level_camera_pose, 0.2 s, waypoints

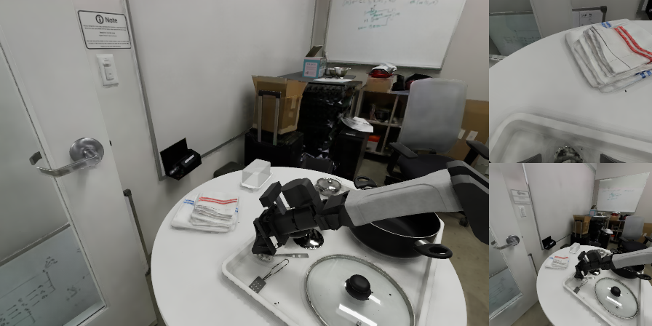R 54 524 514, -76 56 32, 44 8 90, 68. Camera 579, 1 46 89, 100 -1 0
R513631378424556532544508590068

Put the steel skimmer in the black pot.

R516641376427561530544508589069
